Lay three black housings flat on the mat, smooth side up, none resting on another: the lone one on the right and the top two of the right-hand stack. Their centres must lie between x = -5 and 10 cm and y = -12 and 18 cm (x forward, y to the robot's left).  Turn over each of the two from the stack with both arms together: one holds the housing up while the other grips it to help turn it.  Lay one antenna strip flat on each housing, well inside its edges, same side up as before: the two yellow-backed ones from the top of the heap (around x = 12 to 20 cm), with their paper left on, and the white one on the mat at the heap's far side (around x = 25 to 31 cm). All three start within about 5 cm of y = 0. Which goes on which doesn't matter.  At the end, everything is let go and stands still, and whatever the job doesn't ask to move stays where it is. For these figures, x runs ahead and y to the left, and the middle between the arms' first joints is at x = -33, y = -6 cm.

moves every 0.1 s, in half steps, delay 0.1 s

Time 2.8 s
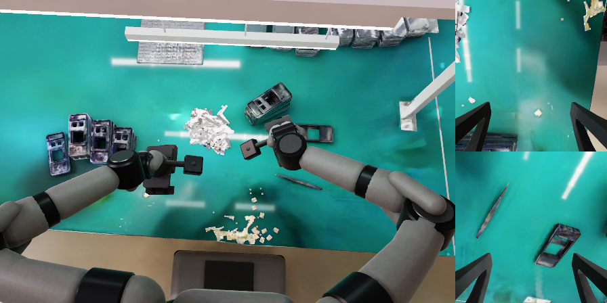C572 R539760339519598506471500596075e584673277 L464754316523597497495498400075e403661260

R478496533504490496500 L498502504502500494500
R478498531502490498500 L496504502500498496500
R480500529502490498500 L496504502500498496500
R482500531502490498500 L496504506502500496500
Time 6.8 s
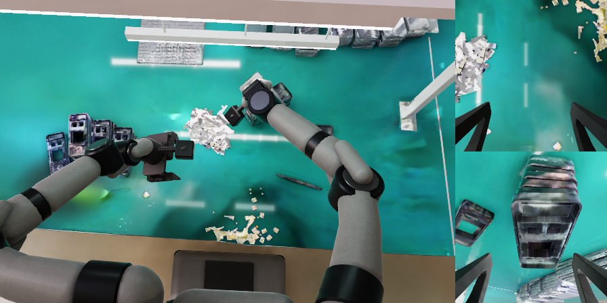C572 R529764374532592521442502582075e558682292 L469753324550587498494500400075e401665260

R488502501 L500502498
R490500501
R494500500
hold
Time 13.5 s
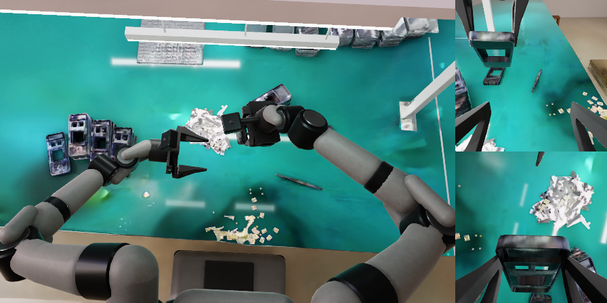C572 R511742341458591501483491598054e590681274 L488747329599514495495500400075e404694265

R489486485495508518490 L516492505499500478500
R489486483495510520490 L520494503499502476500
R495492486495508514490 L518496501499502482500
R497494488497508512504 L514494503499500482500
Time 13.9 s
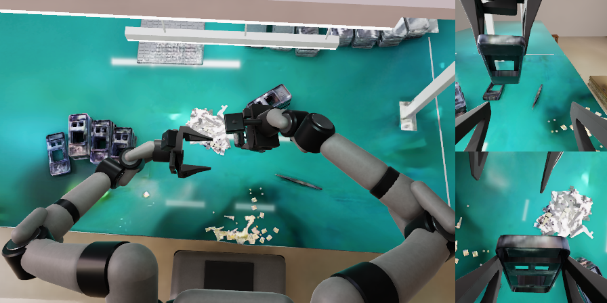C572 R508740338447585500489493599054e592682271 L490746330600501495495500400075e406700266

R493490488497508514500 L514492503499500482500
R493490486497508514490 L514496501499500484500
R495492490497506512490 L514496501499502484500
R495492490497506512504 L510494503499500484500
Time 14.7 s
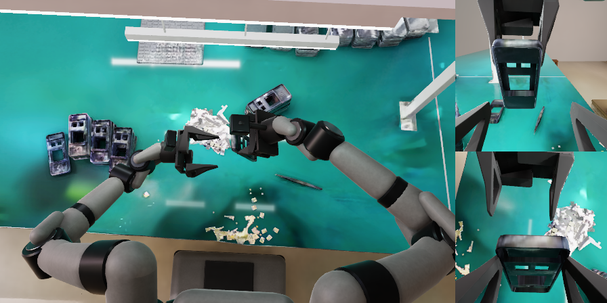C572 R506737334435576501498497600054e595685267 L494744331599483495495500400075e410709266

R496494494498504508500 L508496502499500490500
R498494494498504508490 L508494502499502490500
R496492494501502510490 L508496502499502490500
R494490494501502510504 L508496504499500490500
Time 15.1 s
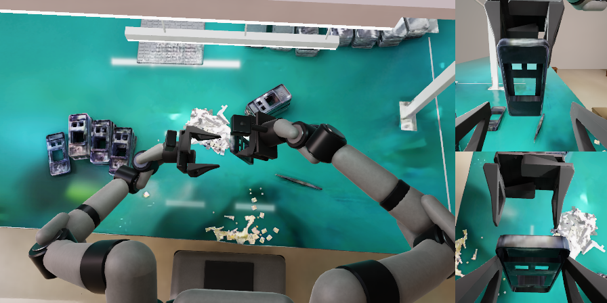C572 R505736333431573502501498600054e596685266 L495744331597478495495500400075e412712266

R494492494498504508500 L508496502499500490500
R496492496500502506490 L504496502500500492500
R498492496500502506490 L504496502502500492500
R496492496500504508504 L506496504502500492500
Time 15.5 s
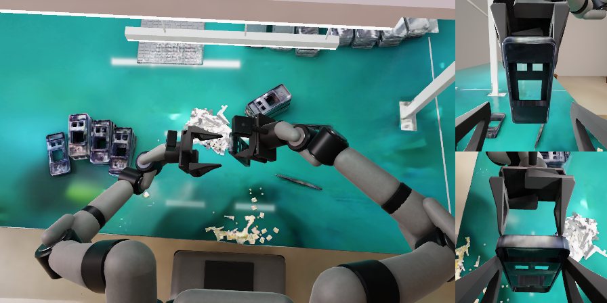C572 R504735332428569503503500600054e597686264 L496744331596472495495500400075e414715266

R494490494500504508500 L508496502499500490500
R496492494500502506490 L506496502500500492500
R498494498 L502498502
R500496502502500502504
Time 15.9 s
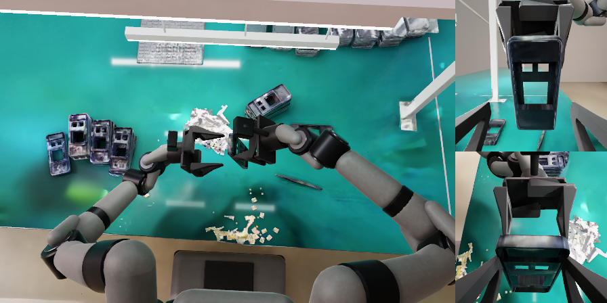C572 R504734331426567504505501600054e598686263 L497743331595468495495500400075e416717266

R498496502 L500496502
R498494502500500502490
R498496502
R500496502502500502504
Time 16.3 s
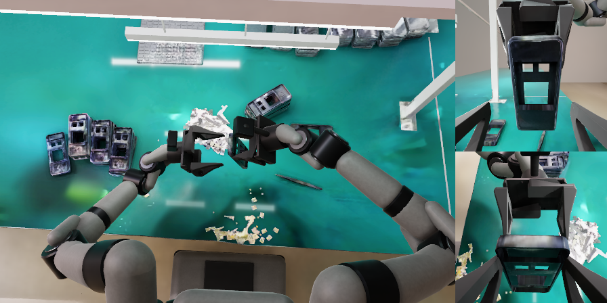C572 R503734331425566504505501600054e598686263 L497743332594467495495500400075e416717266

hold
R502500500500500500490
hold
R500500500500500500504
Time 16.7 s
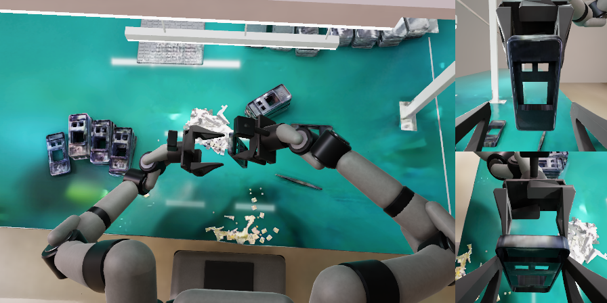C572 R503734331425566504505500600054e598686263 L497743332594467495495500400075e416718266

L508498498
R500500500500500500490 L516496495
L524496495
R500500500500500500504 L528496495
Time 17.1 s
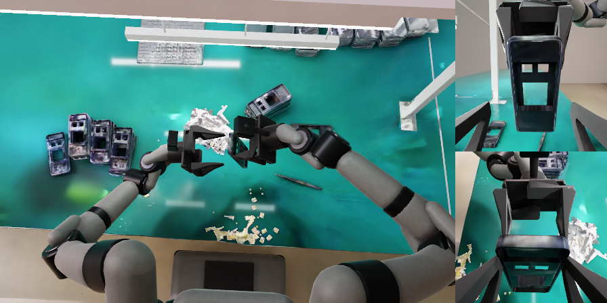C572 R503734331425566504505500600054e598686263 L498743331594467496495500400075e416718266

L528494495
R500500500500500500490 L524496495
L516498497
R500500500500500500504 L516496499
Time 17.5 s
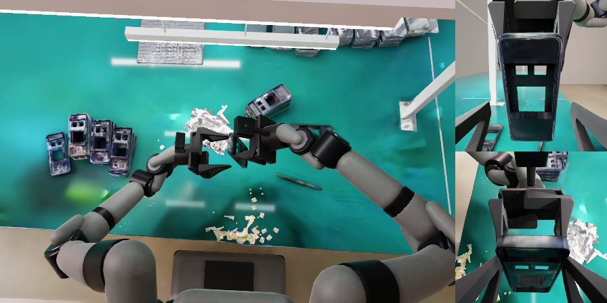C572 R503733331425566504505500600054e598686263 L502742330594466496495500400075e417718266

L518494499
R500500500500500500490 L520494497
L518496499
R498500500500500500504 L514496499
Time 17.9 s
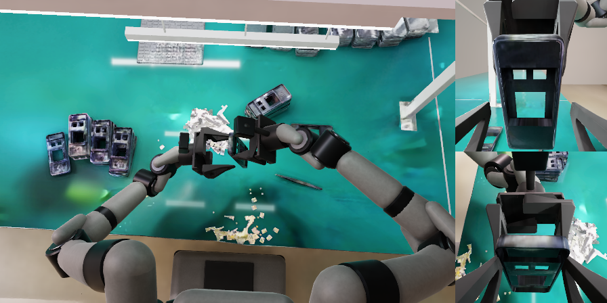C572 R503733331425566504505500600054e598686263 L505742330594466496496500400075e418718267

L512496499
R500500500500500500490 L508498500
L506500500
R500500500500500500504 L506500500500500502472
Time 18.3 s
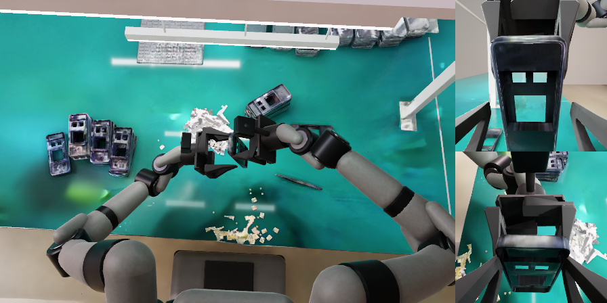C572 R503733331425566504505500600054e598686263 L506741330594466496496500400075e418719267

L506500500500500502472
R500500500500500500490 L504498500500500500484
L502498498500502500493
R500500500500500500504 L502500498500502500493
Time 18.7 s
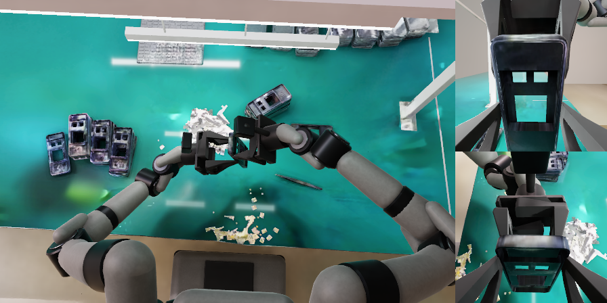C572 R503733331425566504505500600054e598686263 L506741330594467496496500400054e418718267

L502500498500502500493
R500500500500500500490
R498500500
R500500500500500504504 L502500500500500504490
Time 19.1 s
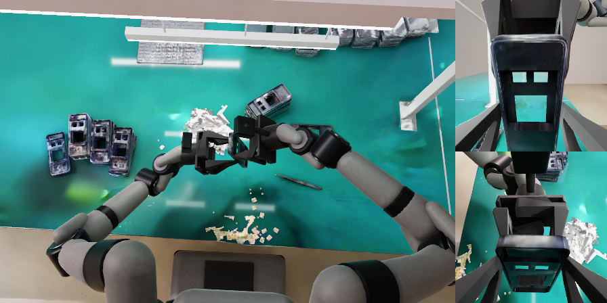C572 R504733331425566504505500600054e598686263 L506741330594467496496500400054e418718267

R502500500500500508500 L502500500500500508490
R502498498501498520490 L500500498501500518490
R504498498501498526490 L498500498501500526490
R506498498502500530504 L498500498502502530490
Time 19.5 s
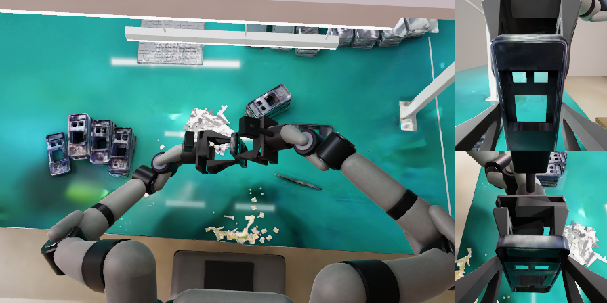C572 R505733331418558504505500600054e600688260 L507741330597478496496500400054e415713268

R506498498502500532500 L498498498502502530490
R504500498501498524490 L498498496501500522504
R504500498501498522490 L498498496501500522500
R504500498501498526504 L498498498501500526490
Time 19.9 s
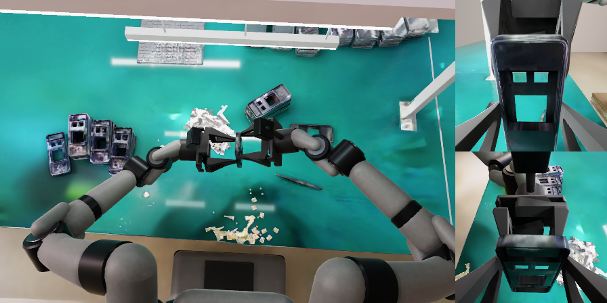C572 R506733331410544505506500600054e601692257 L507742330600494496496500400054e411705270

R502498498501500522500 L498498498503502520490
R502498498501500522500 L498496498503500518504
R506498496501498526490 L498496498503500524500
R502496496501498524490 L498496496501502522490
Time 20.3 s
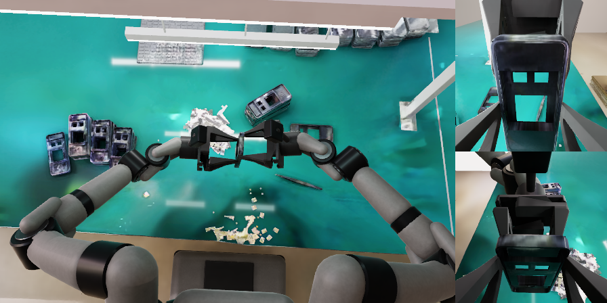C572 R508734331404527505506500600054e601697254 L507742330599513496496500400054e409697270

R500498500501500516504 L496496500503500514490
R496498498500498508523
R494498496500498504522 L498498496500500502504
R496496498500498502514
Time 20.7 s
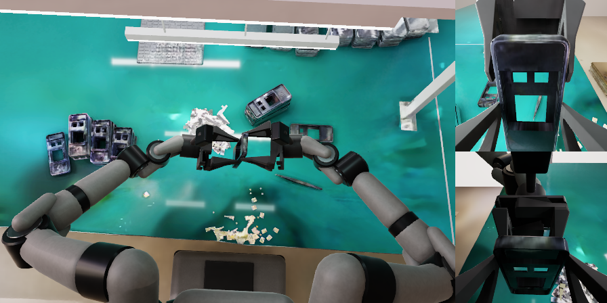C572 R508733331402520505506500600067e601700253 L507741329598518495495500400054e408693271

L492502504500498500490
L494502504
L496502502
L496500502500500500504
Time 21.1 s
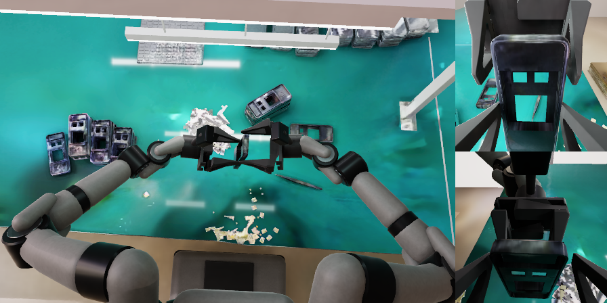C572 R507733330402520505505500600075e601700253 L507741329598518494494500400054e408693271

L496502500
L498500502500500500490
hold
hold
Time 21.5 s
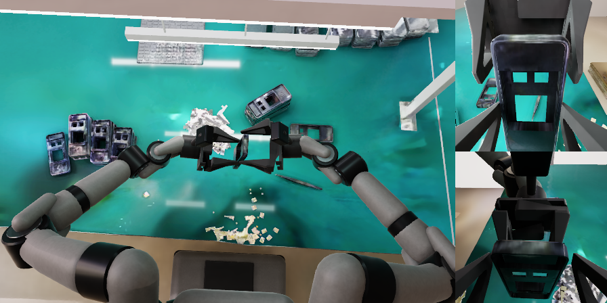C572 R507733330402520505505500600075e601700253 L507741329598518495495500400054e408693271

L500500500500500500504
hold
L500500500500500500490
R510500499 L494500500
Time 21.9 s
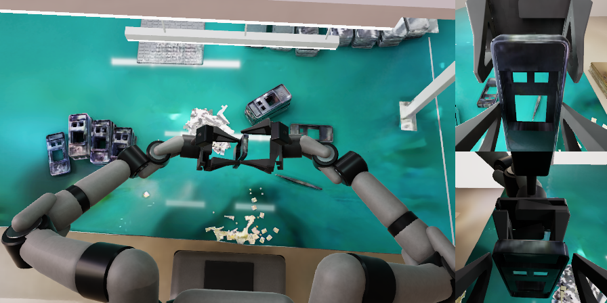C572 R507733330402520505505500600075e601700253 L507741329598518495495500400054e408693271

R518498499 L488498501
R528500501500500496500 L482500499500500504504
R536504500500500494500 L480504497500500506500
R536502502502500494500 L480504495500500508490
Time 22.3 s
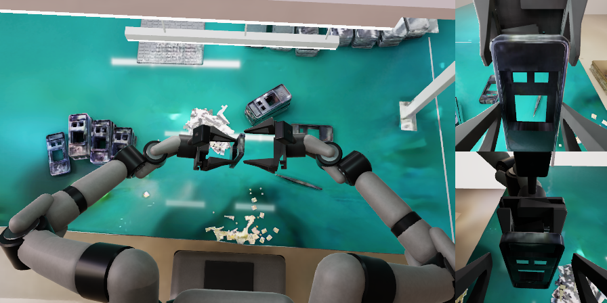C572 R510732330402519504504500600075e601699253 L504742330598520496496500400054e407692270

R524502501 L488502495
R518508505501498490500 L490508493501502510490
R517512509503496484500 L485520489499502518504
R519512513505496480500 L481522487501502522500
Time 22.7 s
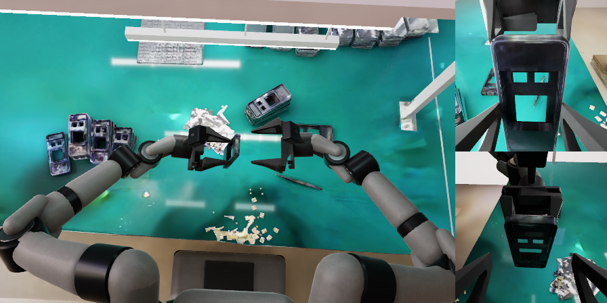C572 R514733330403523503503499600075e602696252 L501743329597526496496500400054e406689269

R513506511503498486500 L488514493503500516490
R509510512503498484500 L490516495501500516490
R507518514505496480500 L487520491501500520490
R505516516507494478500 L485522489503500522504
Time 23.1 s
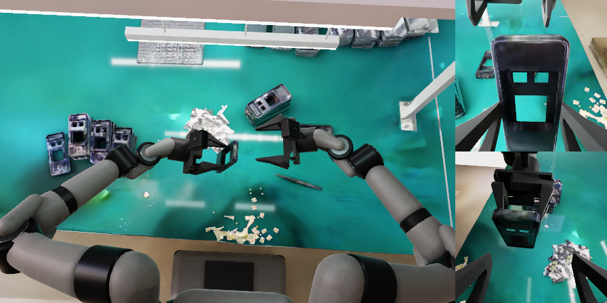C572 R517735333406534502500495600075e602695253 L498747327592538495495500400054e405685268

R503514512503496482500 L488518493503500518500
R503514512503496482500 L488518493501500520490
R503520512505494480500 L485522491501500522490
R503522512505494478500 L483522491503500522490
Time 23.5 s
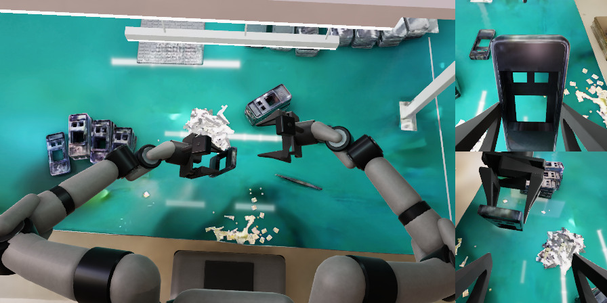C572 R518738337412547500495490599075e601694257 L495752325585552495494499400054e404682268

R500516508503496482500 L488518493503498518504
R503516510503496482500 L488518493503500518500
R505520512503494478500 L487520491503500522490
R505520512503494478500 L483522491501500524490
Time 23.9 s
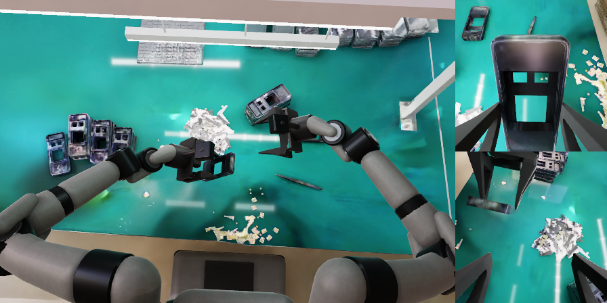C572 R519741339419559499490488599075e599693260 L492757323577564496495500400054e404679267

R503514510503496482500 L490516493501500518504
R503516510503496482500 L488516495503500518500
R505520512505494480500 L489520491503500520490
R505520514505494478500 L489522491503500522490
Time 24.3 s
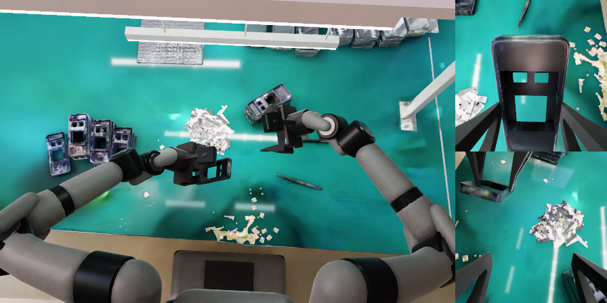C572 R520744342427569499484485598075e598692263 L488762321567574496495499400054e405677268

R503516510503496482500 L494516494503502518490
R503514510503496482500 L498514492503502516504
R505518512505496478500 L493518490503502520500
R505518514505494478500 L493520488503502522490
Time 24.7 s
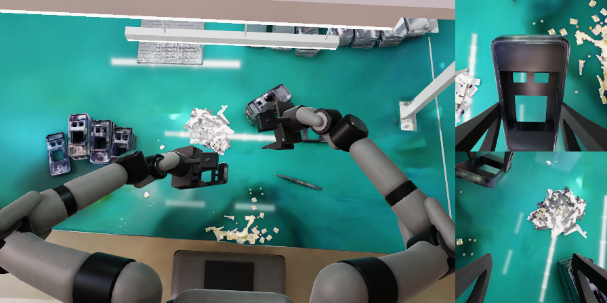C572 R521746344436577499480485597075e596692266 L485766320557582497496499400054e405676268

R503514510505496484500 L498514494503502516490
R505514512505496482500 L498514494503502516490
R507518512505496478500 L491520490503502520504
R503516514505494478500 L495520488503502522500
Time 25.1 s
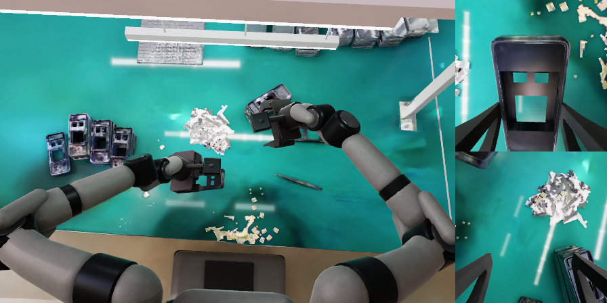C572 R522749347446584500474484595075e594691269 L482770318545589497496499400054e407676270

R503512512505496482500 L500514494503502516490
R505514512505496482500 L498514494503502516490
R507518514505496480500 L492518492503502520490
R507518514505496478500 L493520490503502522504
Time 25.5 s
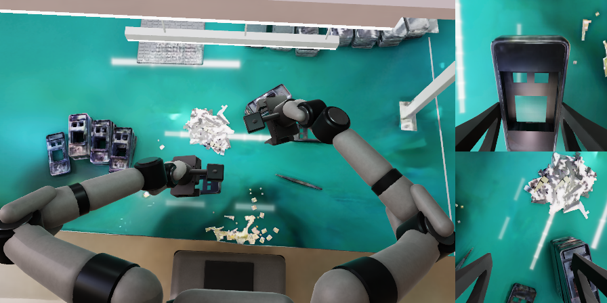C572 R522752349458591501468484593075e591690272 L479774316532595497496499400054e409676272

R503512512503496482500 L500514494503504516500
R503512512505496482500 L500516496503504516490
R507514514507496480500 L494522496503502520490
R507518512505494478500 L496524494503502520490
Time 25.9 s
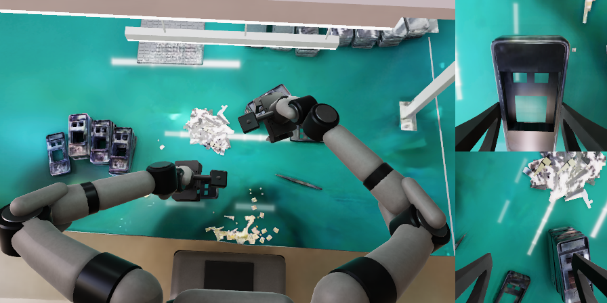C572 R523755352470595503463485592075e588690275 L477778314519598498495498400054e411678275

R505512514505496482500 L500518496503502514504
R503510516505496482500 L502520500503502512500
R505514516507496478500 L500528502503502514490
R505516518507496476500 L504530498503502514490
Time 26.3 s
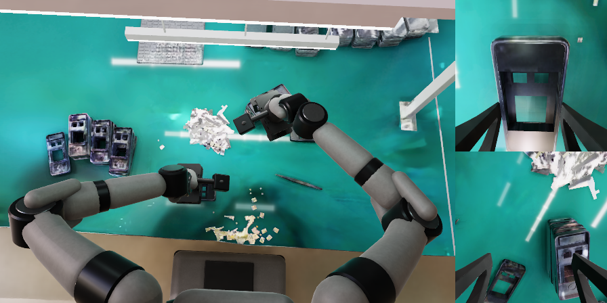C572 R524757355483598506457487590075e584689278 L475782314508600499495499400054e415681279

R503510512505496484500 L508522494502502508490
R501508516505496484500 L508518494500502504504
R503510524507496476500 L502516500
R497512524507494474500 L504518500502502504490
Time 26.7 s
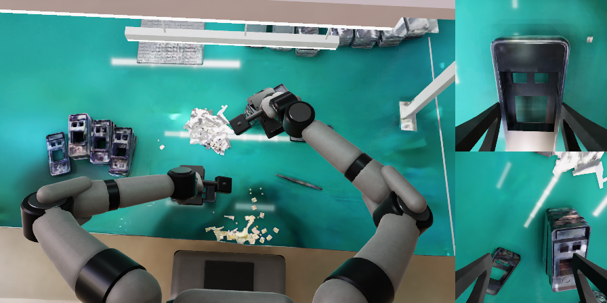C572 R526760358496600509453490588075e580689281 L475786314503600500495500400054e418684281

R491506526509492477500 L506514496
R495506526507494480500 L508508496
R497506522505496482500 L504506498
R493504520505496484500 L504506500
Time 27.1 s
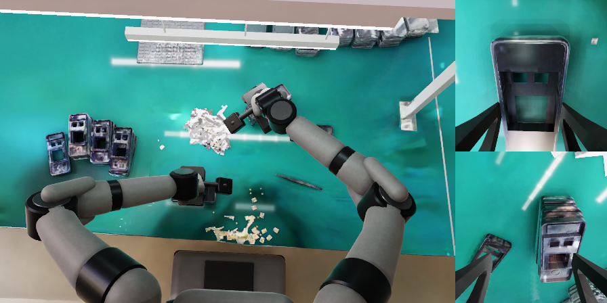C572 R525762364512598514448495585075e572688286 L476788313501600500495500400054e419686281

R495502514505496488500 L504504498
R497502512503496490500 L506502498
R501506514503496488500 L506502500
R499506514503496488500 L504502498
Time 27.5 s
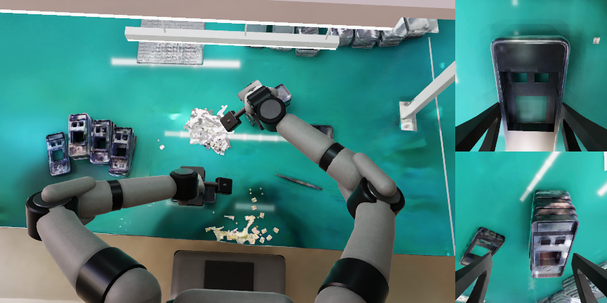C572 R524763367518597516446496584075e568688288 L476789313501600500495500400054e419686282

R495504510503496488500 L504502498
R497502510503496490500
R497502510503496490500
R499504510503496490500e480486507
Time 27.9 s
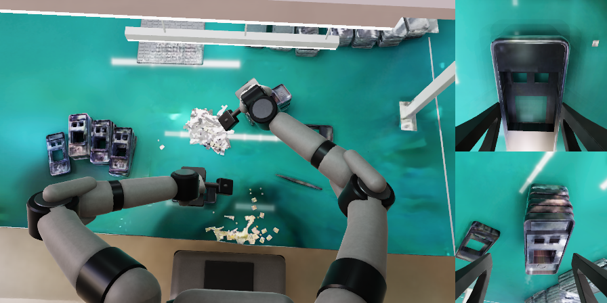C572 R524764369524595518445498583075e564689290 L476789313501600500494500400054e419686282

R498504508504496492500e482488507
R497502510504496496500
R499502512
R499506510504498496500
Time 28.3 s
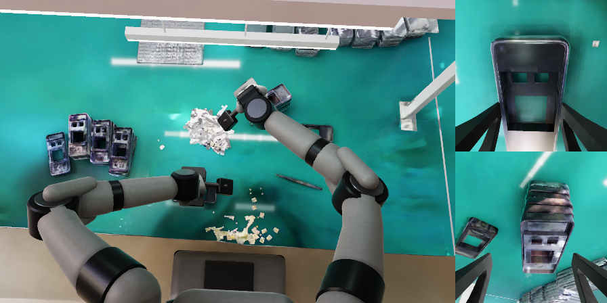C572 R524765371529594519443501582075e561688291 L476789313501600500494500400054e419686282

R499506510504498496500
R497504510
R498504508504498496500
R498506506
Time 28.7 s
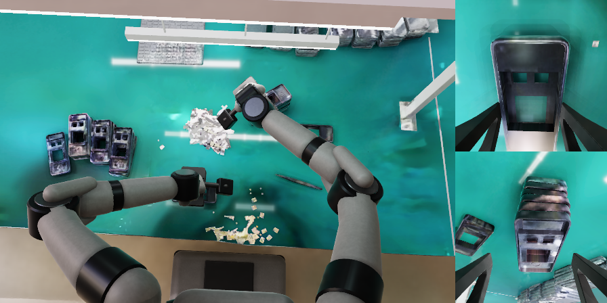C572 R524766372531593520443501582075e559688292 L476789313501600500494500400054e419686282

R498508506
R500508504
R500506502
hold
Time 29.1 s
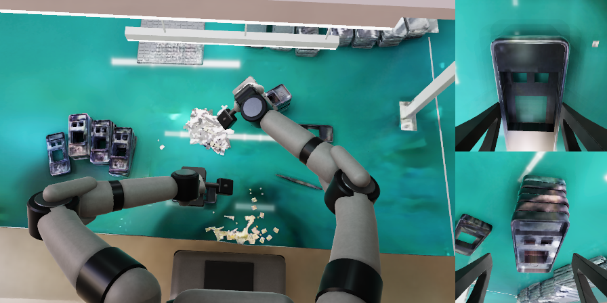C572 R524767373532593521443501582075e558688292 L476789313501600500494500400054e419686282

hold
hold
hold
hold
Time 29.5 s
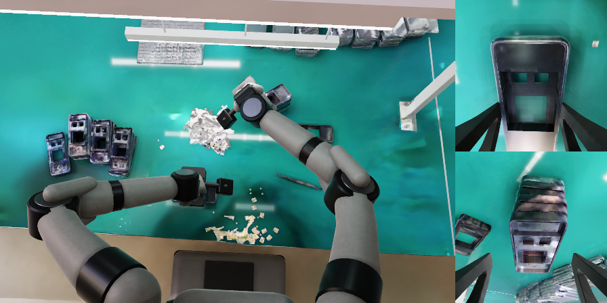C572 R524767373531593521443500582075e558688292 L476789313501600500494500400054e419686282

L500500500500500500504
L500500500500500500490
R502508502 L500500500500500500493
R502514506500502500500 L500502500500500500493
